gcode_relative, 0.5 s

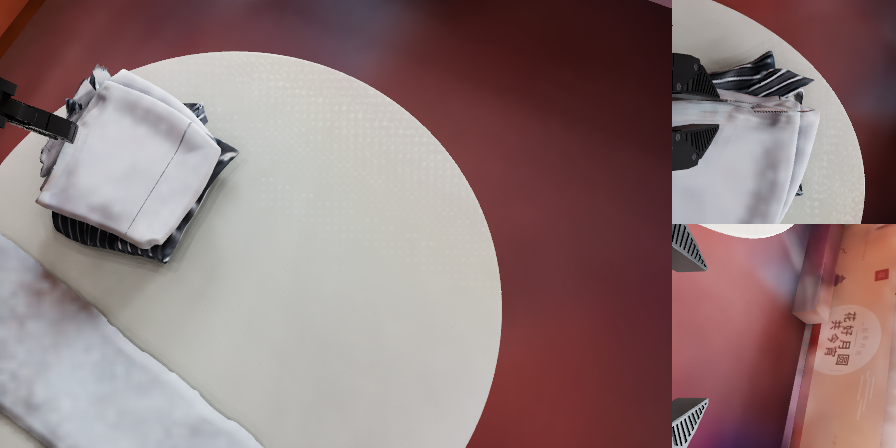R 478 -340 176, 77 21 -60, 26 -97 -1, 108. L 521 545 118, 30 -25 -92, -3 -97 25, 24. Camera 200 32 957, 35 12 -93, 33 -94 0

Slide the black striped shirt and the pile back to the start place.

T2 G91 G1 X0.2 Y8.9 Z19.4 A8.0 B-2.5 C-10.6 S39.0
